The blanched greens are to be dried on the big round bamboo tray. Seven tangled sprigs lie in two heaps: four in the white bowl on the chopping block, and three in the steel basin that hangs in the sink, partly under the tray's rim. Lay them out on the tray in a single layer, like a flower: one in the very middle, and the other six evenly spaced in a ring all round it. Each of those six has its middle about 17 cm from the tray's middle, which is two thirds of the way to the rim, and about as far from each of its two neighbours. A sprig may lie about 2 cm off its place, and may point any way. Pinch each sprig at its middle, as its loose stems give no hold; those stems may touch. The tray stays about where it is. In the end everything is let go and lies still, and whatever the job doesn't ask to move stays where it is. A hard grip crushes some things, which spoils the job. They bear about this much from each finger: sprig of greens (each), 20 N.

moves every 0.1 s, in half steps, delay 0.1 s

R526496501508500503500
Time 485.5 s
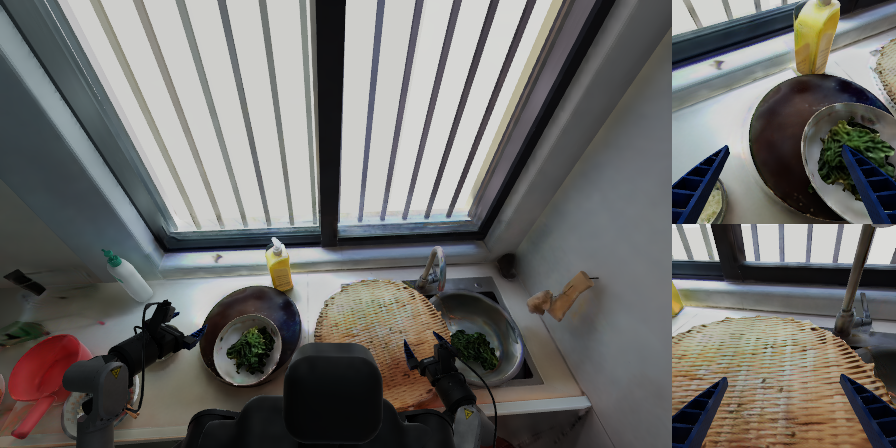C547 R571756361475528593597501526103e560740236 L389727361531558575592501462102e378721255

R550492501513500506500
R578488506517506508493e540492505
R581478515519510509493e539494511
R588476522517516512491
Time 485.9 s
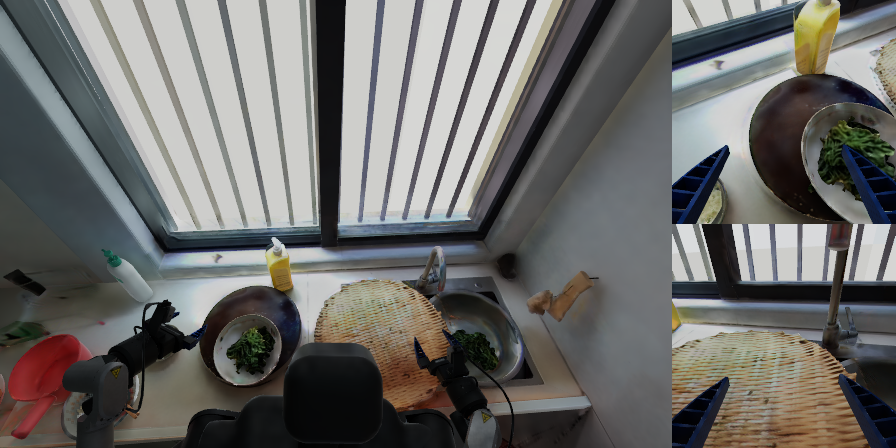C547 R581753362475516595597503525098e564740237 L389727361531558575592501462102e378721255

R589466528518518517495
R594462535520522519493
R598462537519524521500
R601462544517526526494e529508542
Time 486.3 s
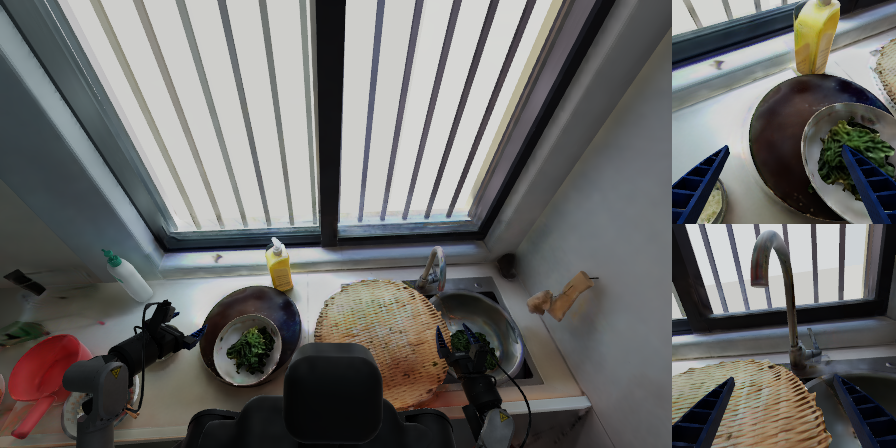C547 R599747368487502599598512512089e567743244 L389727361531558575592501462102e378721255

R603464548516528532500e533504543
R601472558515530536493
R602476564515532542495
R600480570516538545493
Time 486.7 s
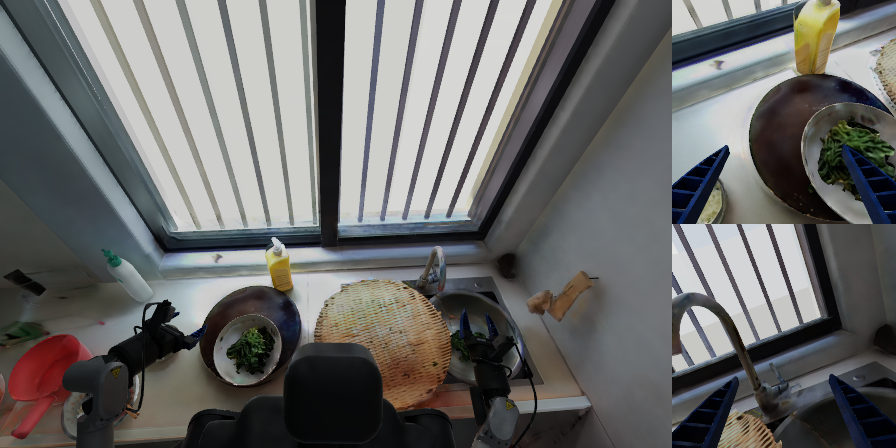C547 R618741376507491599595532496083e571744253 L389727361531558575592501462102e378721255

R595486571516542545500
R563504559512542532494
R539518543508540519500
R510554517491538505494
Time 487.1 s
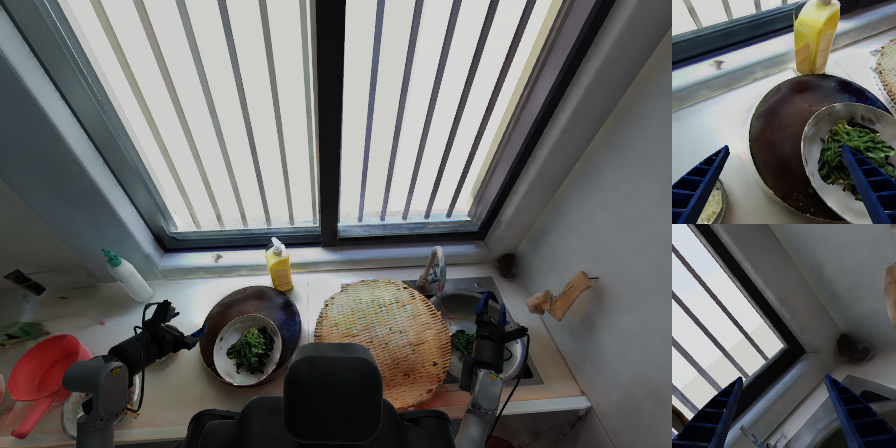C547 R638739388540488591576559474075e574746265 L389727361531558575592501462102e378721255

R496576499476538495500
R489600490457530492500
R493610489446524497500
R497604492439516500500
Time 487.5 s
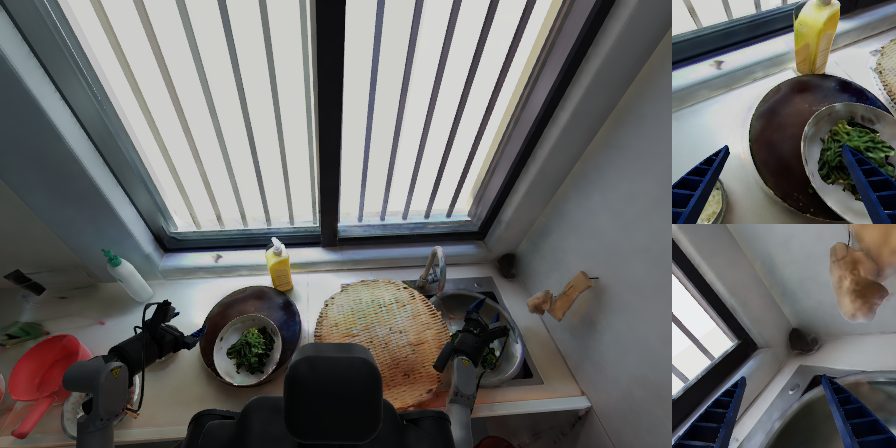C547 R641757388566504575564550441069e576745270 L389727361531558575592501462102e378721255

R498600498437510506500
R498580502438502512500
R500568500439498516500
R501548496443492519500
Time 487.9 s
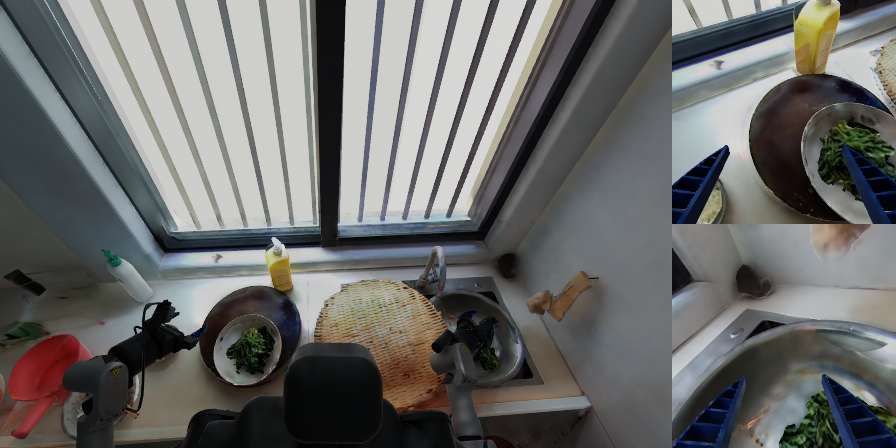C547 R641776386569537562557524422069e584741275 L389727361531558575592501462102e378721255

R497540490445488521500
R498530482451484522500
R497528475456482524500
R499530464464480526500
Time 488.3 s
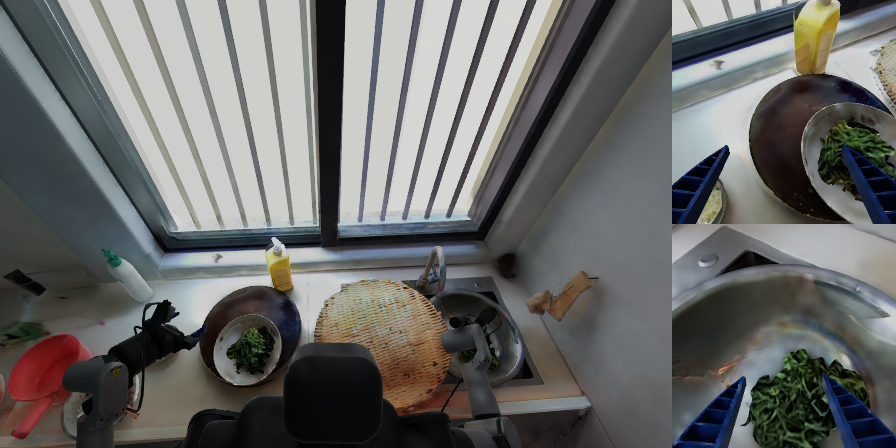C547 R638789382553573544564500423069e595730285 L389727361531558575592501462102e378721255

R497534459468478526500
R500540452476478525500
R502542452485480522500
R506528467490490513500
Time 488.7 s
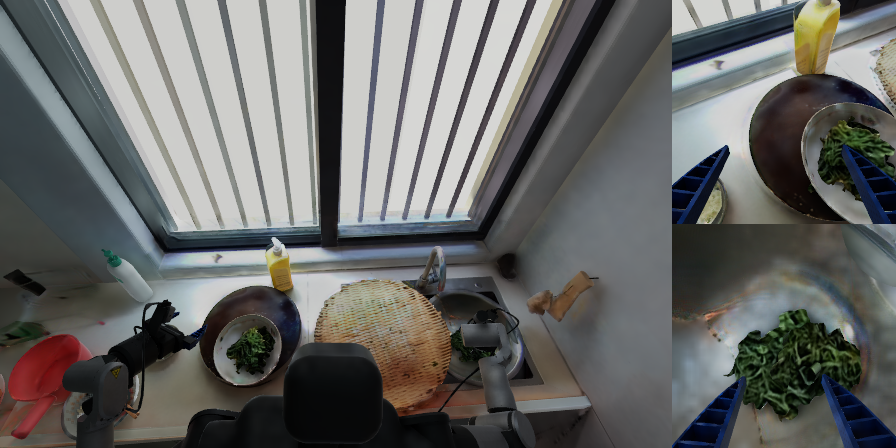C547 R636795375532588535576498435069e600724287 L389727361531558575592501462102e378721255

R508510485
R502496502
hold
hold
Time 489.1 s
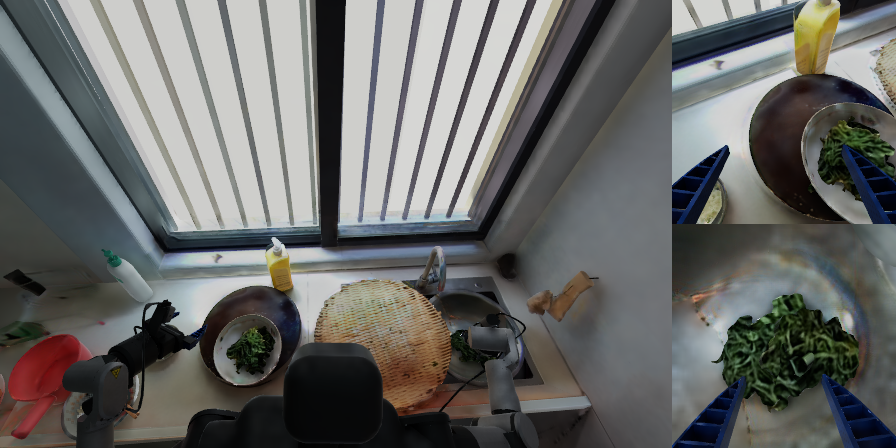C547 R636799371526591532579500438069e601723286 L389727361531558575592501462102e378721255

R500500502500490498500
R497504504499480496500
R495510505495468493490
R493516505493458491490
R490516511493450489488
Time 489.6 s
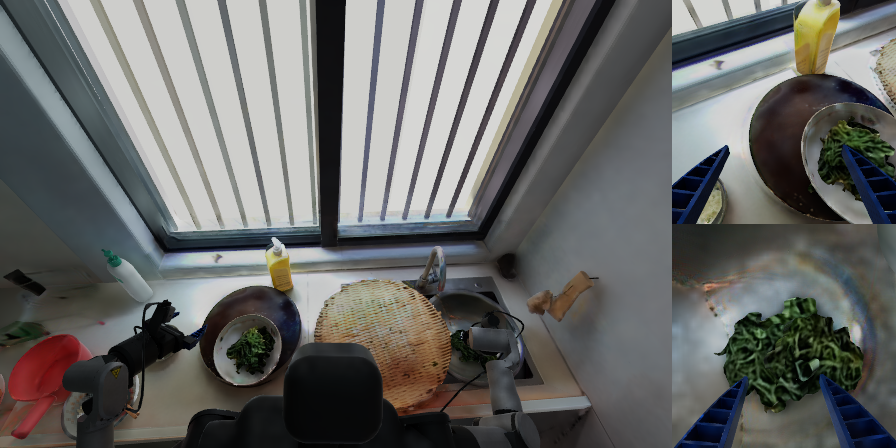C547 R636800372523591535587497450065e602722286 L389727361531558575592501462102e378721255

R490518511491444489492
R490518513491442489500
R492516513491442489500
R493516509493450489500
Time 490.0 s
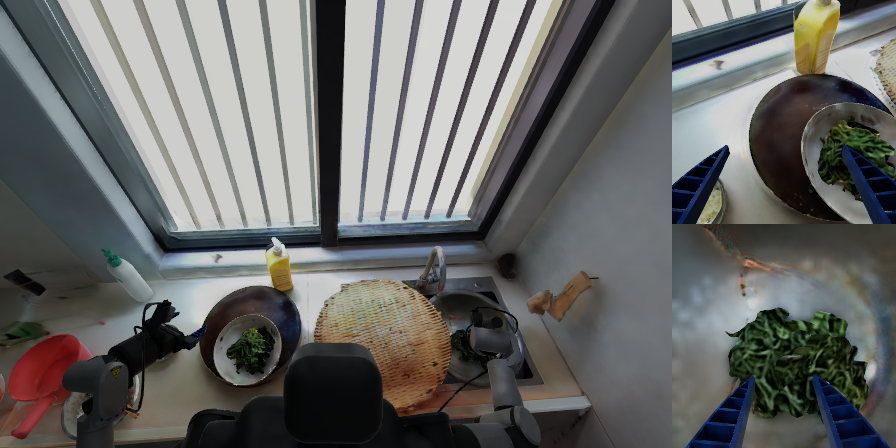C547 R633804375515591538599486495053e602720289 L389727361531558575592501462102e378721255

R495514509493458491500
R497518508495474495500
R498518512498488498500
R495514505
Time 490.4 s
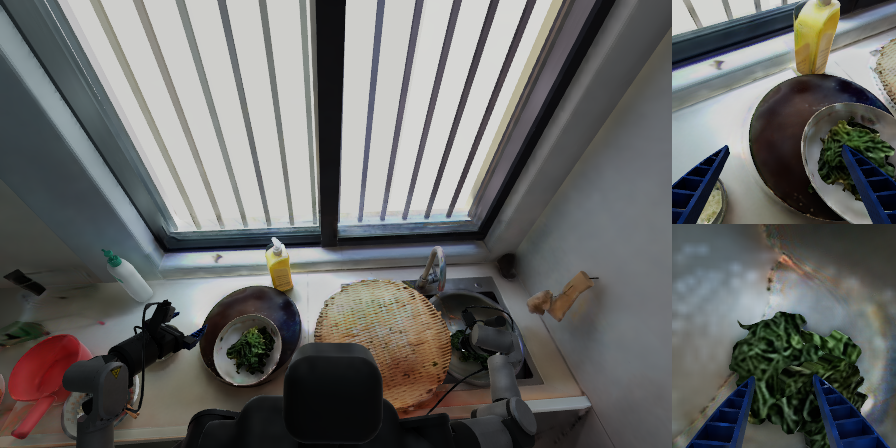C547 R632806376510592538596481521053e601720293 L389727361531558575592501462102e378721255

R496506503
hold
hold
R496504499
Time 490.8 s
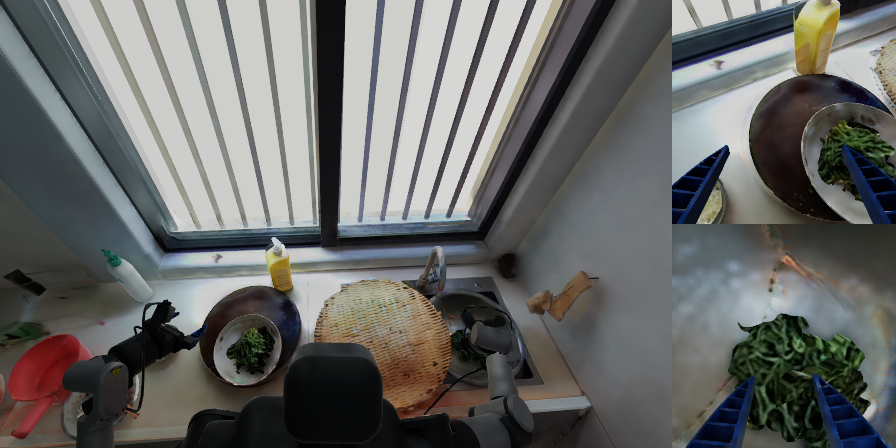C547 R632807377510592538596481522053e600720294 L389727361531558575592501462102e378721255

R496504499
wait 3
R500504500
R502508502
R501510504
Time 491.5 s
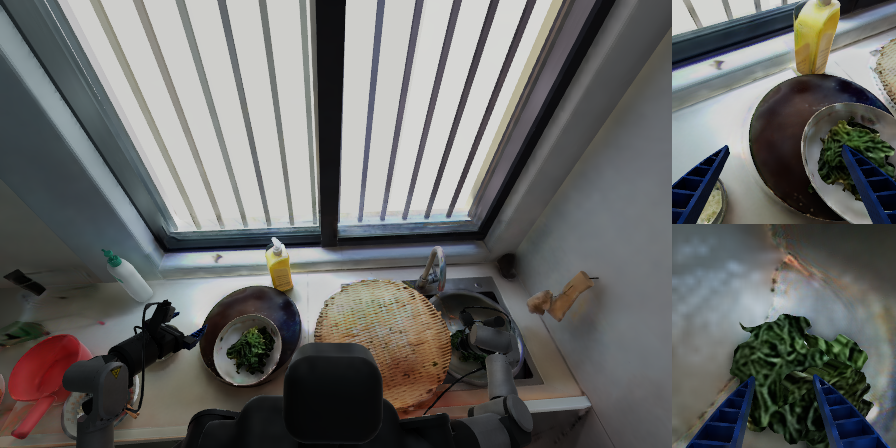C547 R632808377509592538596481522053e600720294 L389727361531558575592501462102e378721255

R501508506
R501508506
R501506504
R499508504
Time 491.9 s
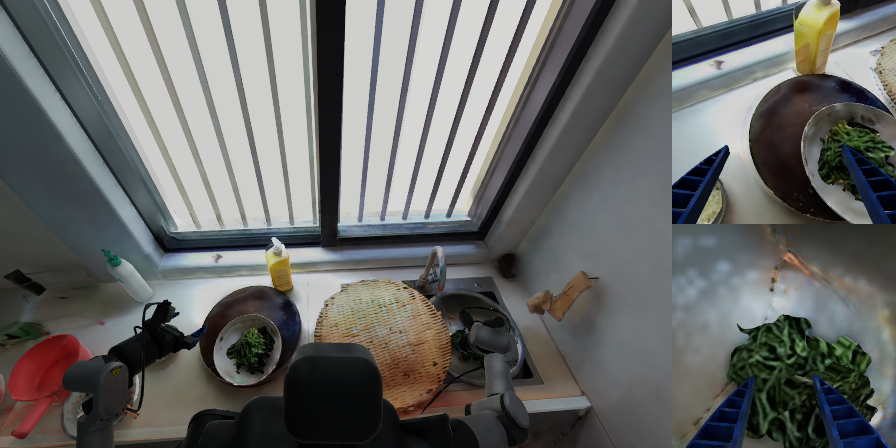C547 R632810378509592538596481522053e599721296 L389727361531558575592501462102e378721255

R501508504
R501510506
R501506506
R499508504
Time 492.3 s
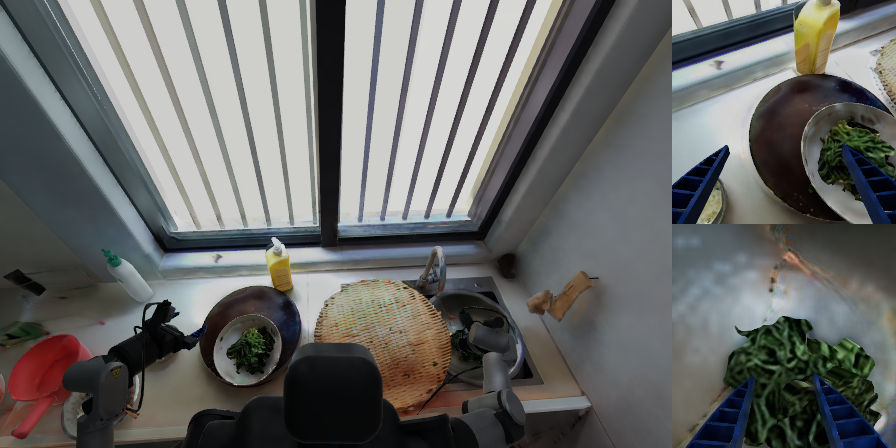C547 R632812378510592538596481522053e598721298 L389727361531558575592501462102e378721255

R501508504
R501510504
R499506506
R499504504
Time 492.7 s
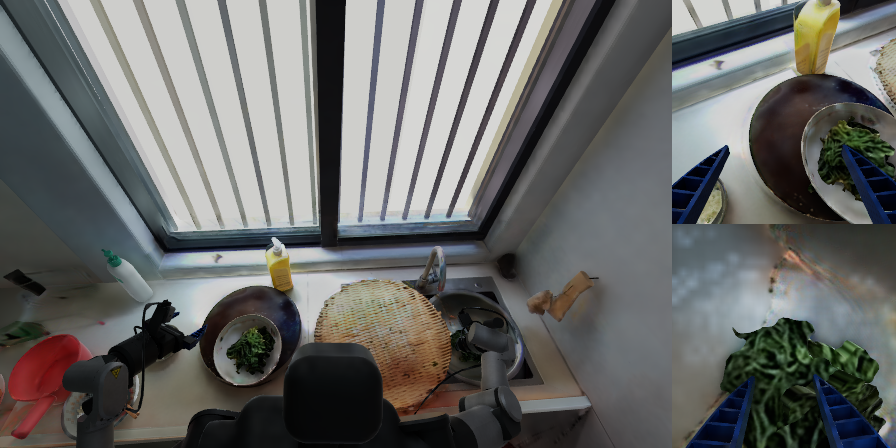C547 R633814379510592538596481522053e597722300 L389727361531558575592501462102e378721255

hold
R500502502
hold
R500502502
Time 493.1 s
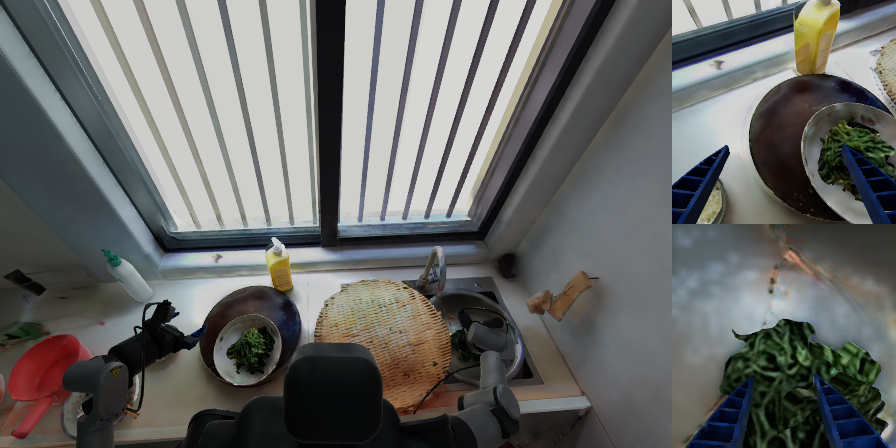C547 R633814379510592538596481522053e596722300 L389727361531558575592501462102e378721255

R502502502
R500502502
R499502504
R499502504
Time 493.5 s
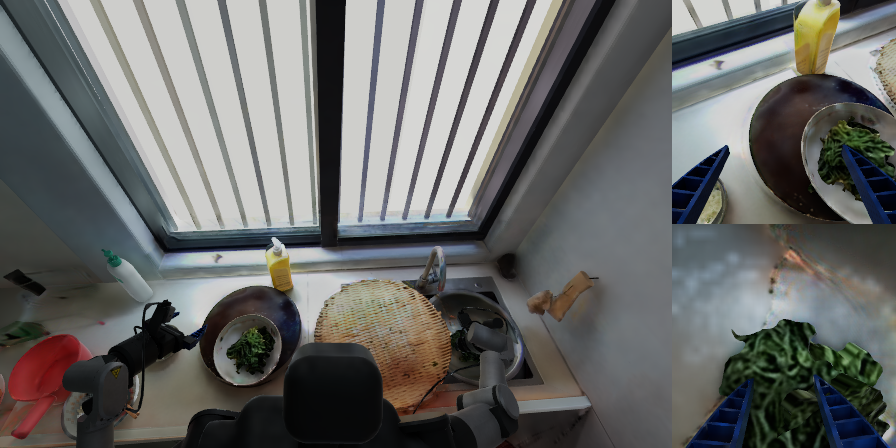C547 R633815380510592537596481522053e596722301 L389727361531558575592501462102e378721255

R500502502
hold
hold
R500498500500500500495
R500498500500500500495
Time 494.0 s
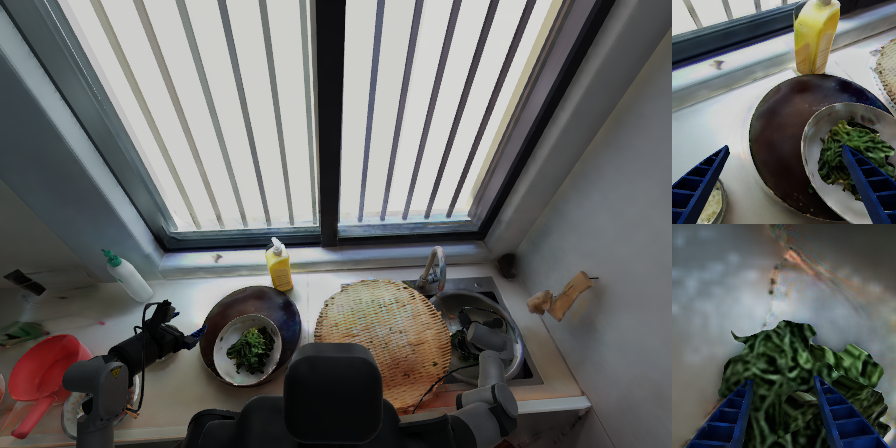C547 R633815380510592538596481522053e595722302 L389727361531558575592501462102e378721255

R502500500500500500490
R502500498500502500490
R500498500500500500490
R500500500500500500490
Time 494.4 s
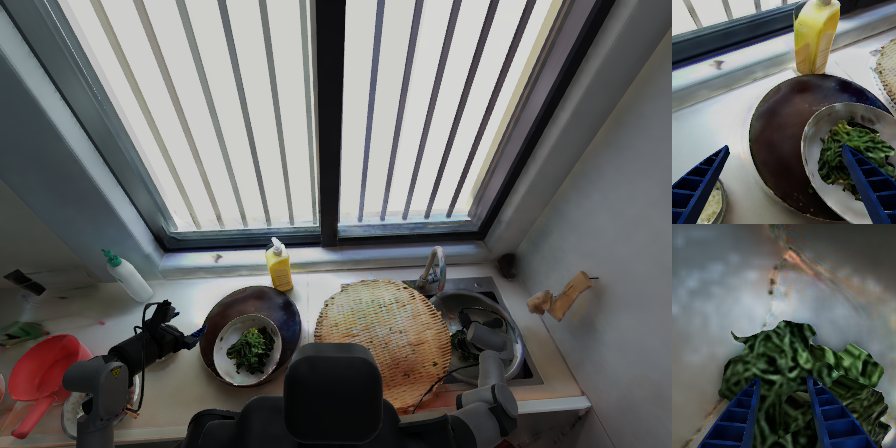C547 R632815380509592538596481522041e595722302 L389727361531558575592501462102e378721255

R502500498500500500490
R502500500500500500490
R500500500500500500491
R500500500500500500492
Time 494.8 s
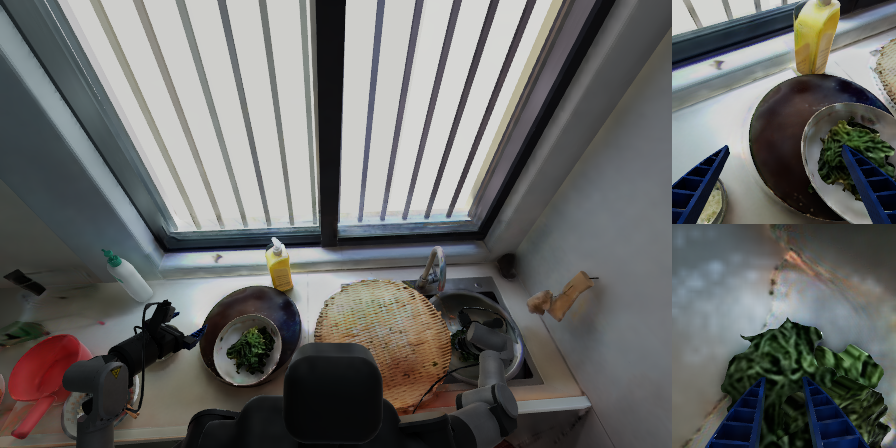C547 R632815380509592538596481522032e595722302 L389727361531558575592501462102e378721255

R500500500500500500495
R500500500500500500495
R500500500500500500505
hold
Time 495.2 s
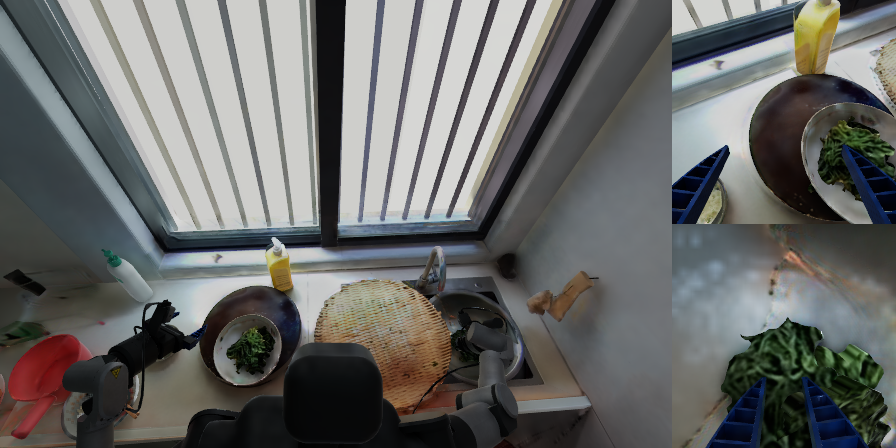C547 R632815380509592538596481522032e596722301 L389727361531558575592501462102e378721255

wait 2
R500478498
R500456498
R502422486504502501500
R497402473508502501500
R498388455510502501500
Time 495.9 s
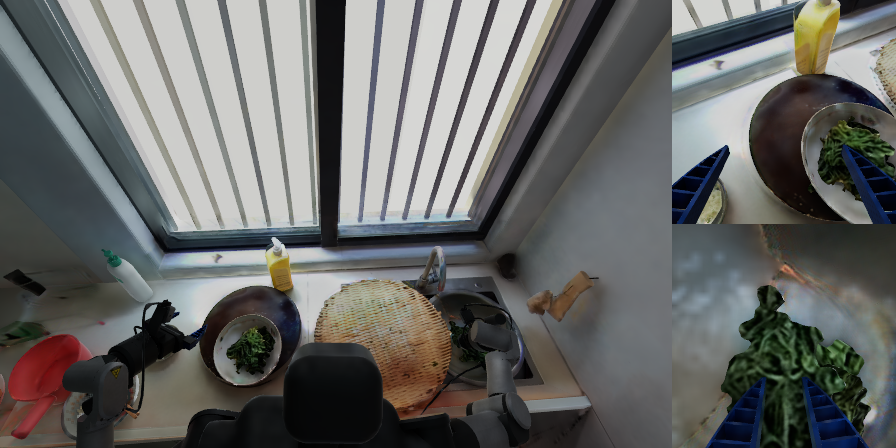C547 R632807379509592538596482520032e600720296 L389727361531558575592501462102e378721255

R493380447512504504500
R477382444512504504500
R459388446512504504500
R421416455514504504500
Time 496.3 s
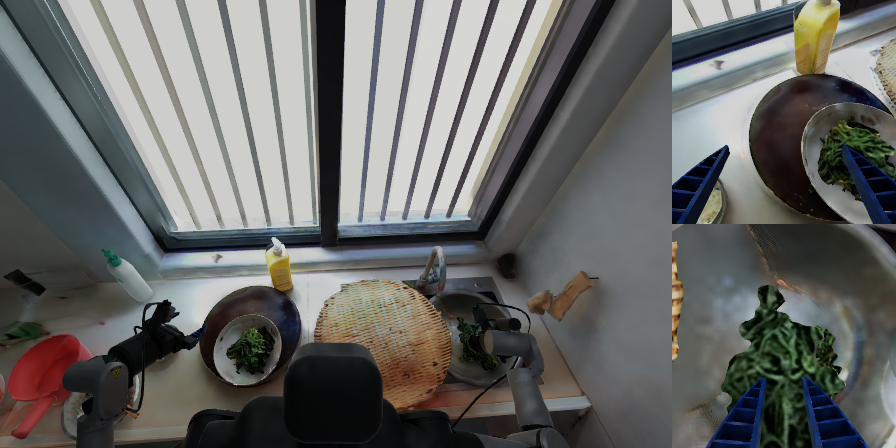C547 R628780369507588546598484515032e609710274 L389727361531558575592501462102e378721255

R396438464514506504500
R370470479511504506500
R364486492512502504500
R359502514511500506500
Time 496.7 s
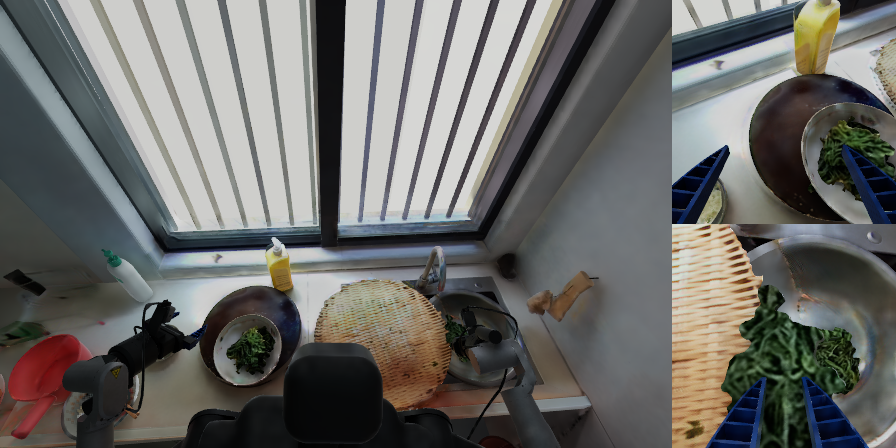C547 R611769364508584553599485508032e609708261 L389727361531558575592501462102e378721255

R359510532511502506500
R365514559511500506500
R371518574509498507500
R385520590509500507500
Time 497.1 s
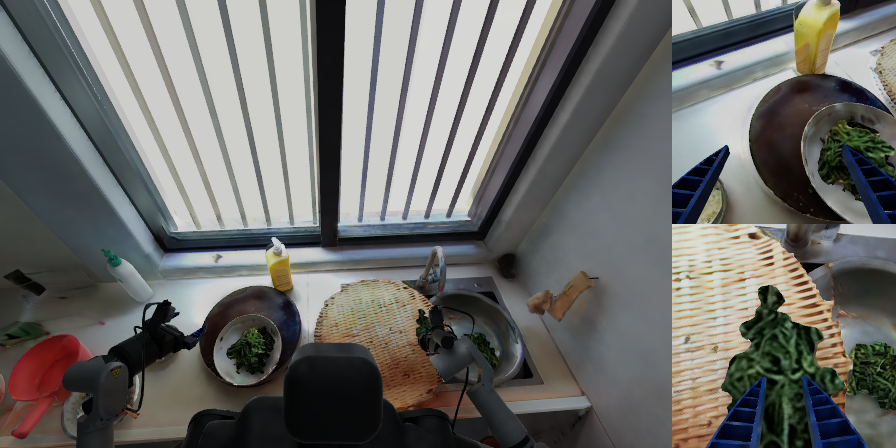C547 R586771369509580559599487503032e606718268 L389727361531558575592501462102e378721255

R394520599509502505500
R411522611509502505500
R422522619509500505500
R444520620509502505500
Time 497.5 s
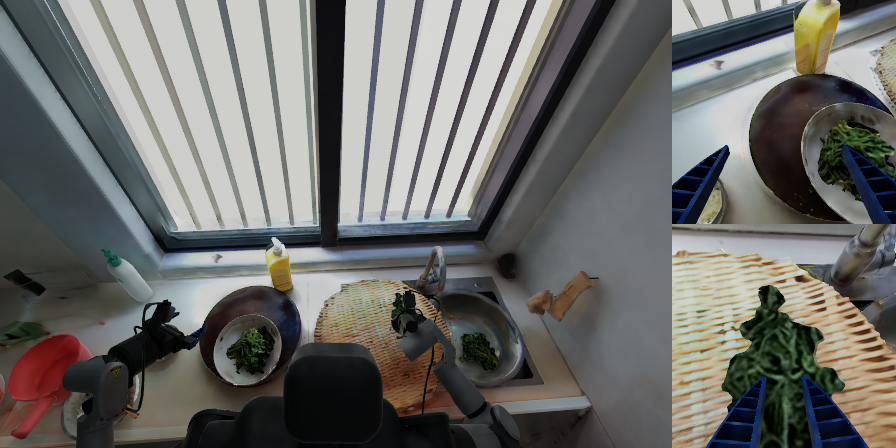C547 R567775388507576564599490501032e595730289 L389727361531558575592501462102e378721255

R454518617507502505500
R470522589506502503500
R477526564506502503500
R488536533
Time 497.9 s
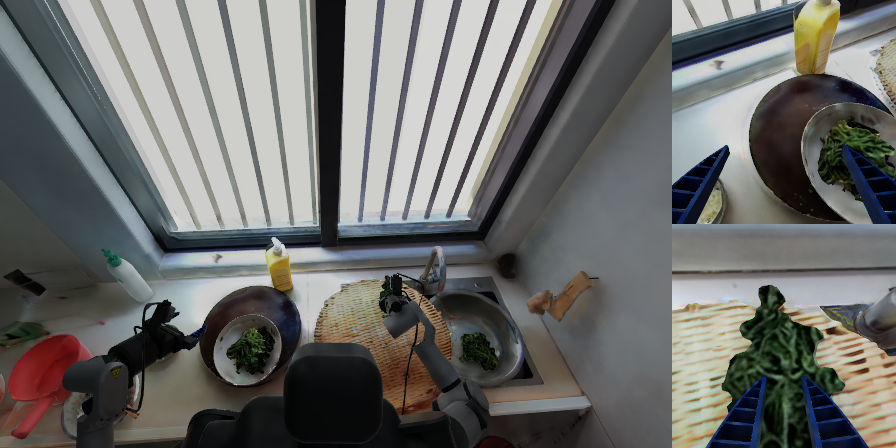C547 R558780412507572569600493498032e582733304 L389727361531558575592501462102e378721255

R492538515
R494524503
R494510501
R496502501
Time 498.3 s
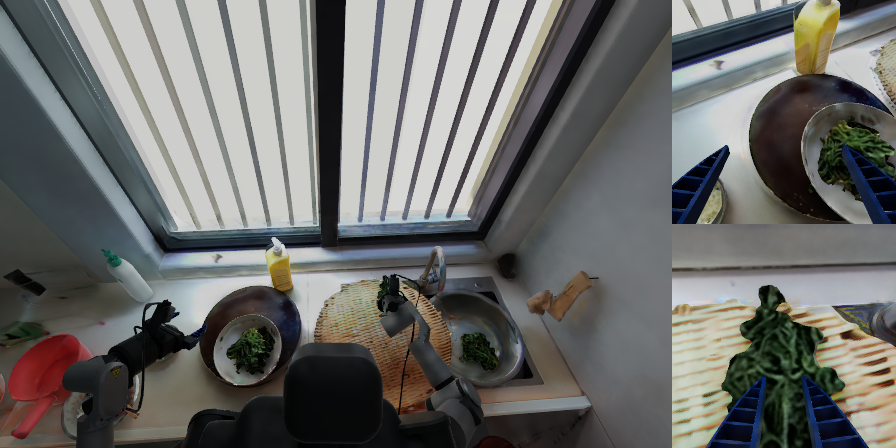C547 R557786415507572569600493497032e579734306 L389727361531558575592501462102e378721255

hold
R496498501
R496498501
R496498501
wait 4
R500500500500500500514
R500500500500500500513
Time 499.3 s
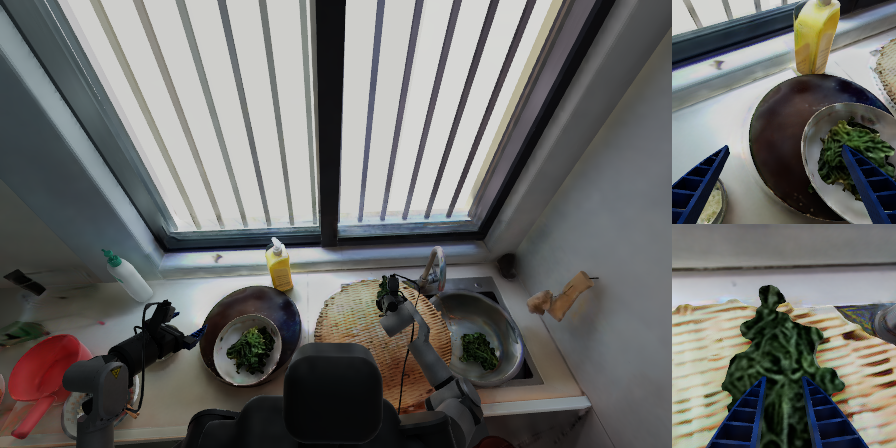C547 R557786415507572569600493498034e579734306 L389727361531558575592501462102e378721255

R500500500500500500508
R500498500
R499478490498500500507
R500460482498500500507
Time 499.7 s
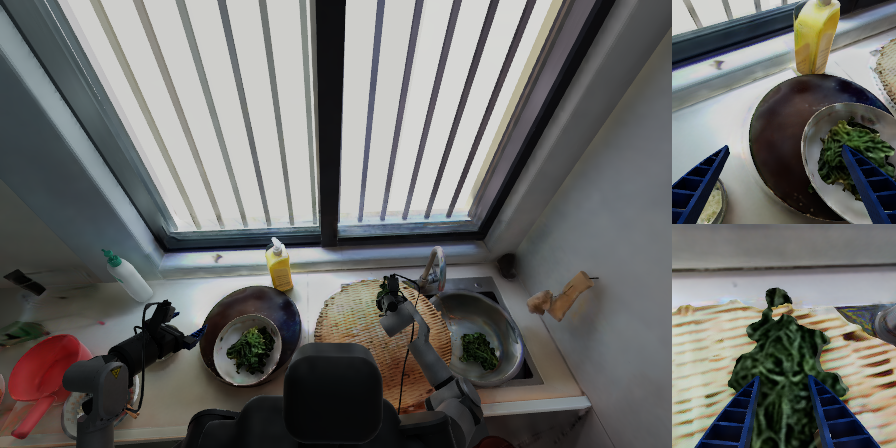C547 R556785415506572569600493498045e579734306 L389727361531558575592501462102e378721255

R511450449501514504506
R517458416503530510500
R523474386500538512500
R529480377500542514500
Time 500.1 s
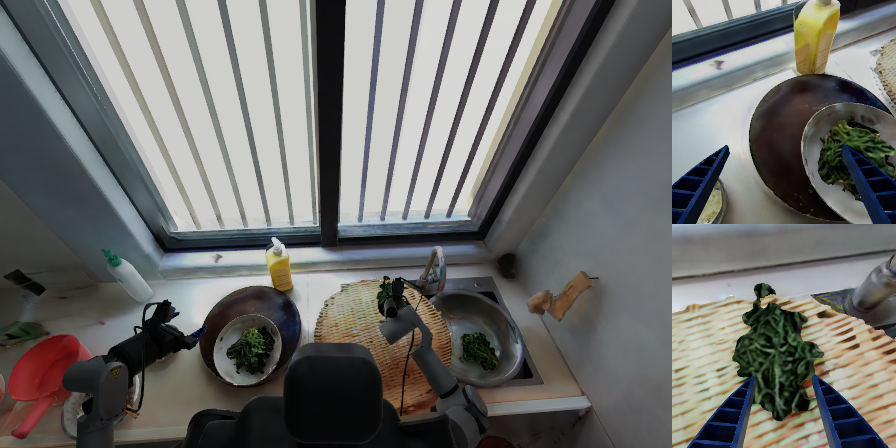C547 R558776402513572568599498484052e582736299 L389727361531558575592501462102e378721255

R554484382502546518500
R578482395502548518500
R608484418500548516500
R620484435500546514500
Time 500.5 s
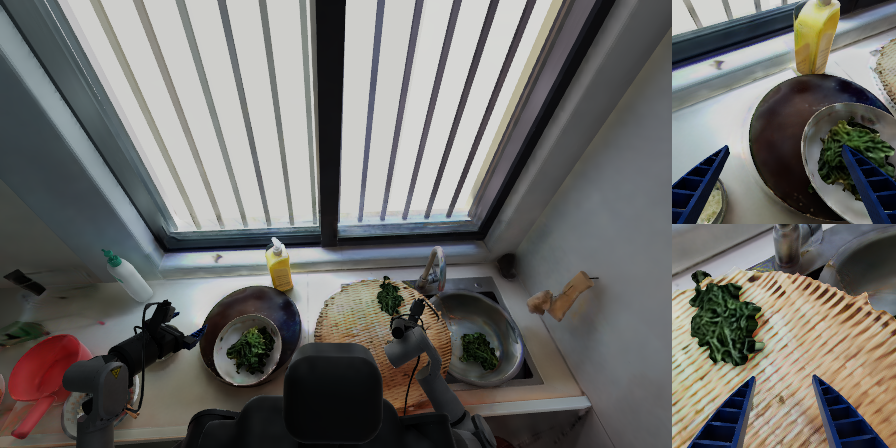C547 R570773381525574562588509453052e584740285 L389727361531558575592501462102e378721255

R632486447502550514500
R634486451502554518500
R635488455501562520500
R636490462501568520500
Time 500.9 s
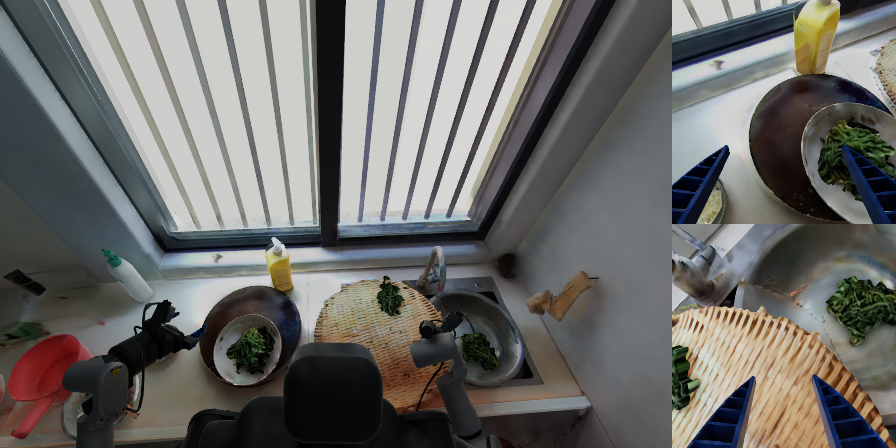C547 R595770370536577552564520426052e587739278 L389727361531558575592501462102e378721255

R627508472501568522500e515486522
R621522482503568525500e518482531
R612552493501568522500
R600574503503570523500
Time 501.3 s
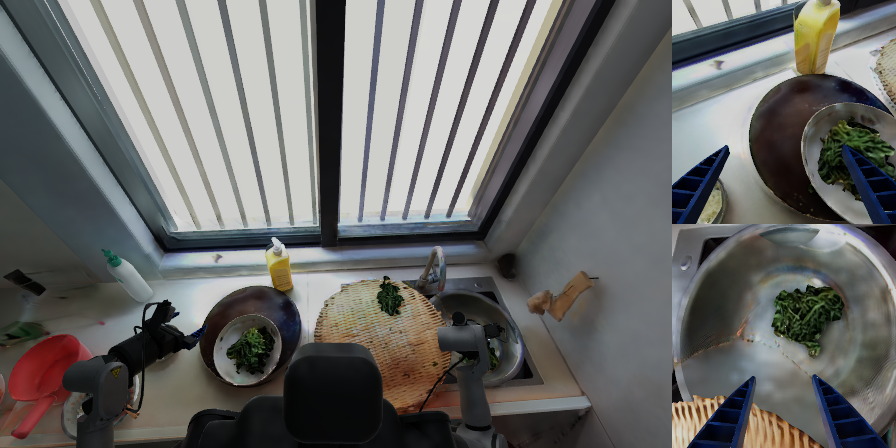C547 R617772365543583535524527407052e589737281 L389727361531558575592501462102e378721255

R584596509501568524500
R579602511501566524500
R565596511501558524500
R557586510501554520500
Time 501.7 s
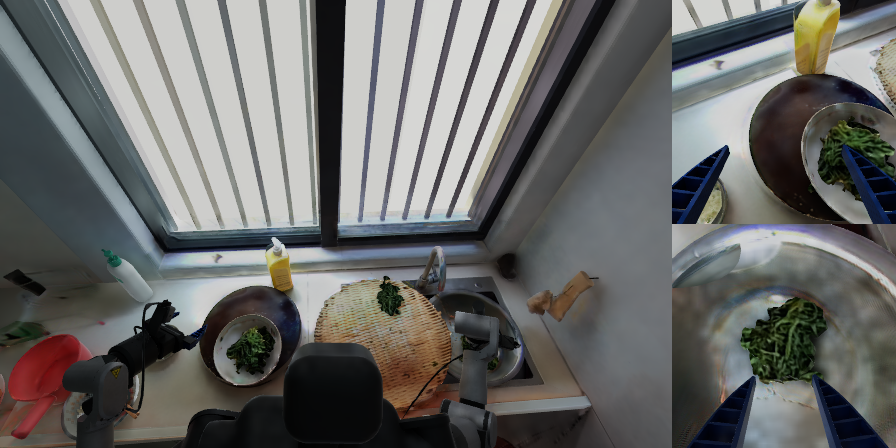C547 R638792367541590514468528409052e586734296 L389727361531558575592501462102e378721255

R540566505500532512500
R518554502499510506500
R508530497
R503508496
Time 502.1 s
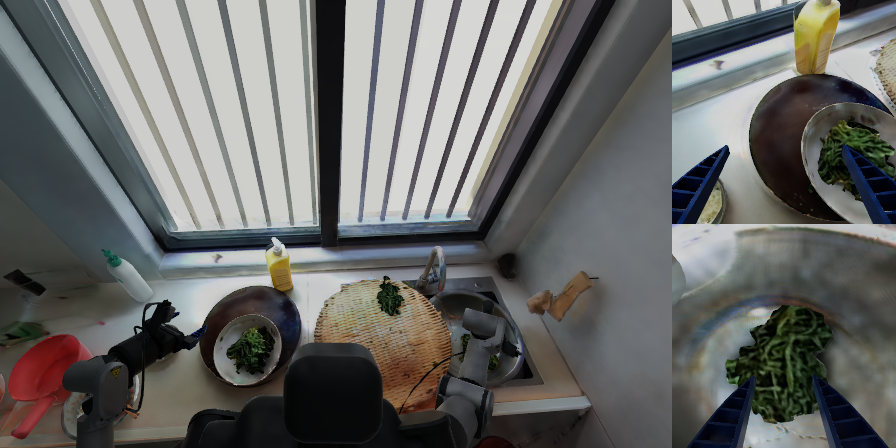C547 R645805369536593507450526417052e586728307 L389727361531558575592501462102e378721255

R504498499
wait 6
R502504500
R504508501
R502510500
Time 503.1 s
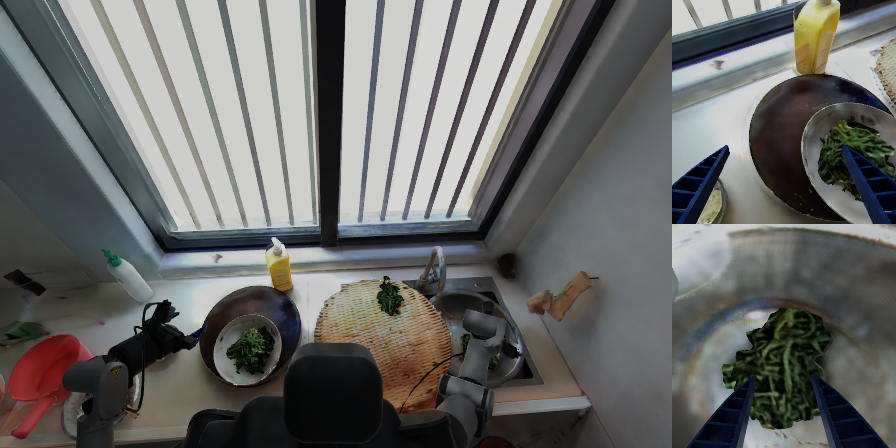C547 R645806368536593507450525417052e586728308 L389727361531558575592501462102e378721255

R502508500
R502508500
R504508503
R502506502
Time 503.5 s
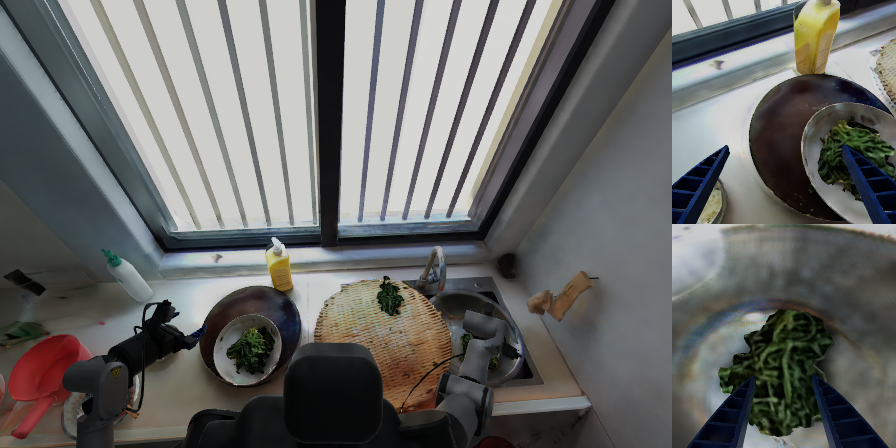C547 R646808368536593507450525417052e586727308 L389727361531558575592501462102e378721255

R502506502
R504508503
R504508501
R502506500
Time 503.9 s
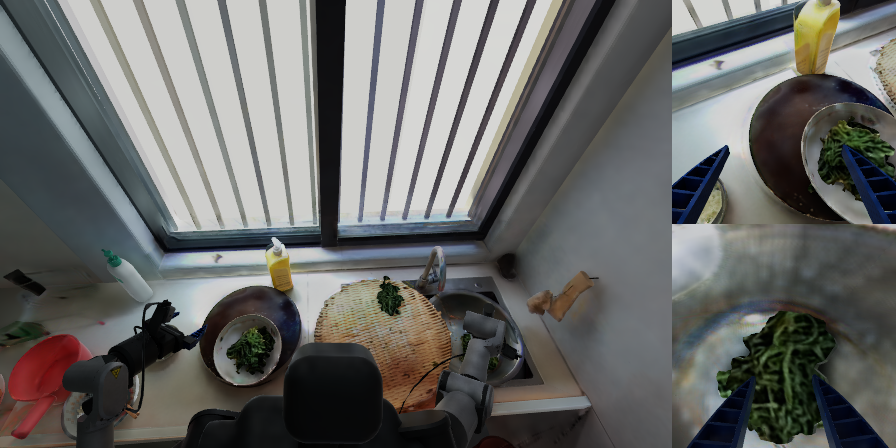C547 R647809368536593507450525417052e586726310 L389727361531558575592501462102e378721255

R502508502
R502508502
R502508502
R502506502
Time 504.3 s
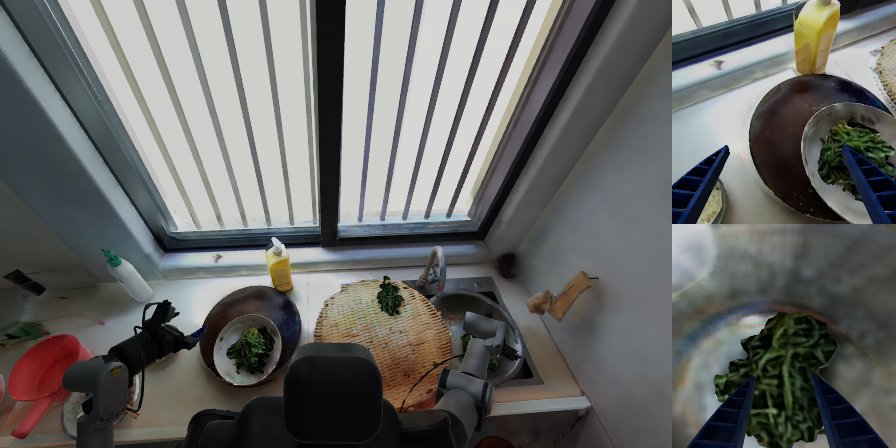C547 R647811368536593507450525417052e586725311 L389727361531558575592501462102e378721255

R502506502
R504508503
R504510501
R502506502
